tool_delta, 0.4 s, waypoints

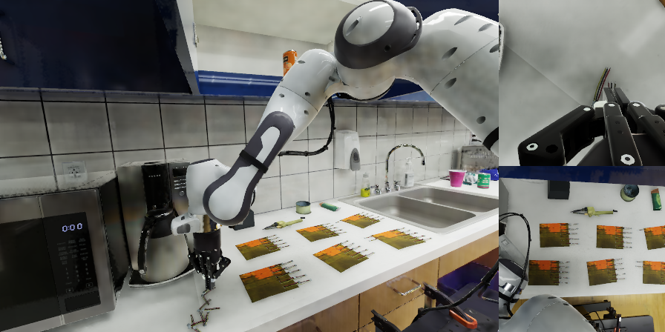R -130 392 511, -2 100 0, 90 1 -43, 5. Camera 424, -1 13 99, 100 5 0

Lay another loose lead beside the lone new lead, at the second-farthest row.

R500508483498501499495
